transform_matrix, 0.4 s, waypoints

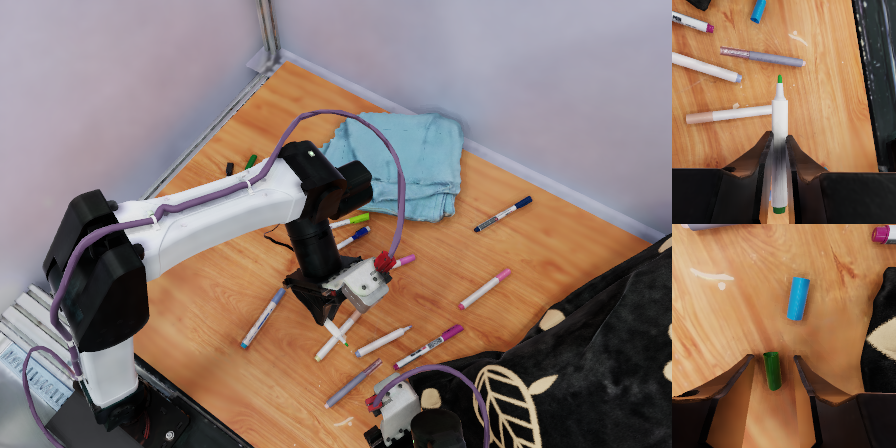R 177 -78 19, 21 54 -82, 90 -43 -6, 30. L 264 101 129, -42 -61 -67, -91 24 35, 12. Camera 148 2 772, 36 24 -90, 54 -84 -1
right matrix: 0.385 0.899 0.207 0.177 0.724 -0.433 0.536 -0.078 0.572 -0.057 -0.818 0.019; gripper: 0.030
left matrix: 0.049 -0.906 -0.420 0.264 -0.750 0.245 -0.614 0.101 0.659 0.346 -0.668 0.129; gripper: 0.012

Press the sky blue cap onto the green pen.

right matrix: 0.390 0.866 0.312 0.203 0.645 -0.499 0.579 -0.052 0.657 -0.024 -0.753 0.037
left matrix: 0.058 -0.907 -0.418 0.265 -0.753 0.235 -0.614 0.101 0.655 0.351 -0.669 0.129; gripper: 0.000
